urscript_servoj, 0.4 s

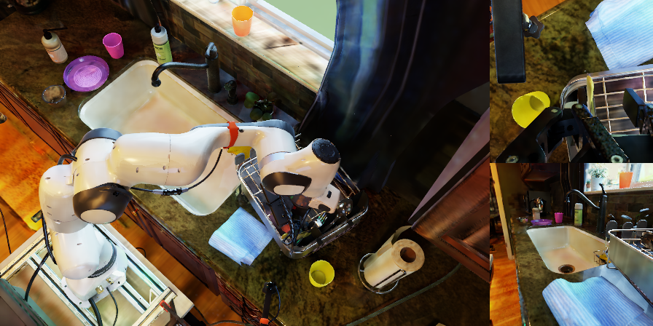R joints -26 15 -17 -93 -2 98 -18, 428 -404 259, -22 2 -98, 42 90 -7, 43. Camera 45 -585 1409, 34 31 -89, 68 -74 1
servoj([-0.4487, 0.2588, -0.2942, -1.6306, -0.0433, 1.7031, -0.3060])
rq_move(130)

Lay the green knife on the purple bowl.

servoj([-0.4954, 0.3444, -0.2876, -1.5270, 0.0240, 1.6655, -0.4026])
